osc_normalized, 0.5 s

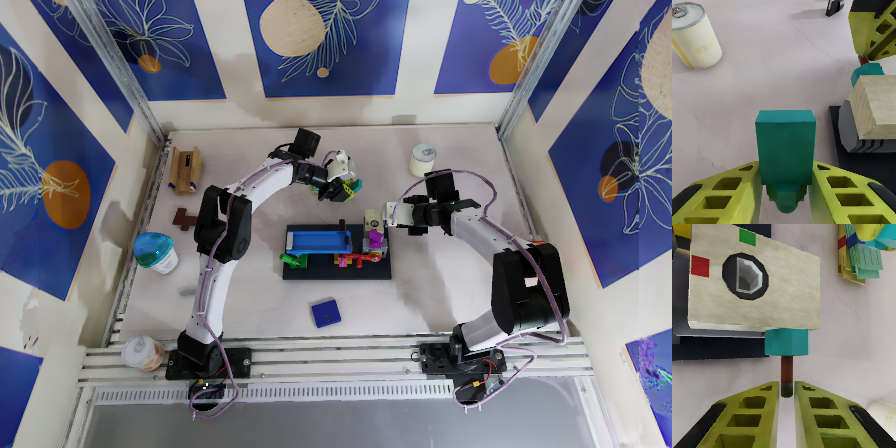R 352 -176 94, 44 48 -76, 87 -2 49, 7. L 438 -54 102, -2 -83 -56, -100 2 1, 25. Camera -169 -15 949, 51 1 -86, -2 -100 -2

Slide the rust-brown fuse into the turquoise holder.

[-0.001, 0.021, -0.001, 0.000, 0.000, 0.000, 1.00, 0.000, 0.000, 0.000, 0.000, 0.000, 0.000, 1.00]
